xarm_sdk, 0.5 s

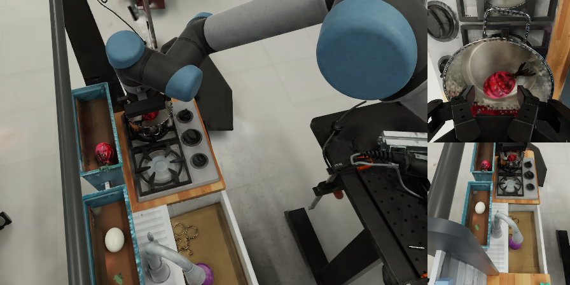R 691 -462 195, -7 -25 -97, 100 3 -7, 59. Camera 671 174 952, -14 -53 -84, -97 25 0
arm.set_servo_cartesian([690.6, -462.4, 194.7, -175.6, 14.2, 92.6])
arm.set_gripper_position(593)

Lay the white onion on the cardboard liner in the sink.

arm.set_servo_cartesian([674.4, -441.4, 275.1, -176.6, 13.9, 98.4])
arm.set_gripper_position(592)
